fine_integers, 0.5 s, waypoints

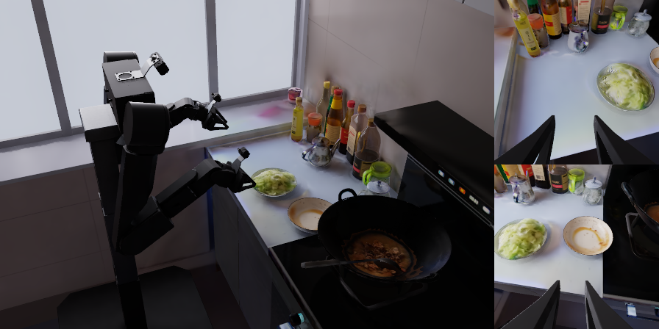R 439 -189 233, 83 10 -55, 13 -99 1, 25. L 492 227 220, 83 -17 -53, -20 -98 0, 40. Base. Camera -72 -1467 1246, 30 77 -56, 93 -36 0
43877,-18893,23298,-27173,-1910,-14572,2515,49249,22740,22028,26518,-2700,14715,4036,0,0,0

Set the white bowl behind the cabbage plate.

43880,-18905,23300,-27173,-1910,-14572,2636,49257,22729,22032,26517,-2700,14717,3953,2445,-9,22
